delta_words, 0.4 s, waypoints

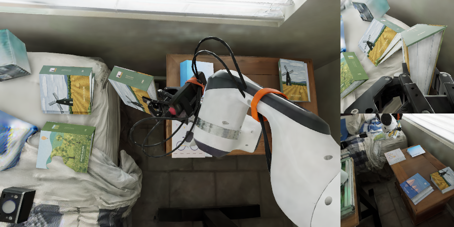R -6 695 165, -75 52 41, 61 31 73, 32. Camera 876, 8 98 16, 100 -8 0

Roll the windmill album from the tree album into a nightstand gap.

R right 128 up 1 away 52 tipaway 39 ccw 20 tipright 28 close 32
